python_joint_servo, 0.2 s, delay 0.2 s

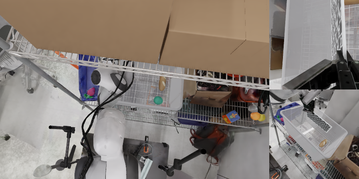R joints 9 26 0 -102 -54 144 -37, 746 54 301, 49 -40 -77, -86 -8 -51, 4. Camera 324 -40 1328, 28 5 -96, 17 -99 0
arm.servo_j([0.159, 0.452, 0.008, -1.787, -0.948, 2.512, -0.645])
arm.gripper.move(0.004)

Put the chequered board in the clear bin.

arm.servo_j([0.187, 0.597, 0.005, -1.676, -0.974, 2.546, -0.551])
arm.gripper.move(0.000)
